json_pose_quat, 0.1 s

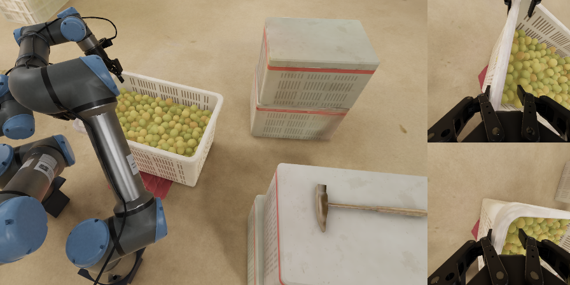R 529 275 279, 4 -43 -90, 47 -79 40, 57. L 313 215 286, 51 -13 -85, 47 -79 40, 57. Camera 42 -585 1073, 48 32 -82, 56 -83 0
{"right": {"position": [0.529, 0.275, 0.279], "rotation": [0.220, 0.945, 0.239, -0.037], "gripper": 0.057}, "left": {"position": [0.313, 0.215, 0.286], "rotation": [0.143, 0.917, 0.293, 0.230], "gripper": 0.057}}

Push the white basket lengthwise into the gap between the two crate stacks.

{"right": {"position": [0.534, 0.269, 0.286], "rotation": [0.223, 0.945, 0.237, -0.035], "gripper": 0.056}, "left": {"position": [0.316, 0.212, 0.289], "rotation": [0.147, 0.916, 0.290, 0.233], "gripper": 0.056}}
